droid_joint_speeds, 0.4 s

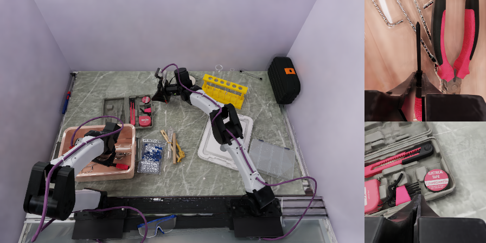R joints 29 157 130 -2 -51 -12, 514 123 68, 11 95 -30, 97 -17 -17, 0. L joints -12 75 36 -51 -27 -91, 190 309 39, 11 43 -90, 98 -20 2, 9. Camera -166 9 965, 52 -3 -86, -2 -100 2

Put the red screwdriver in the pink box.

[0.00, 0.00, 0.00, 0.00, 0.00, 0.00, 1.00, 0.00, 0.00, 0.00, 0.01, 0.00, 0.01, 1.00]
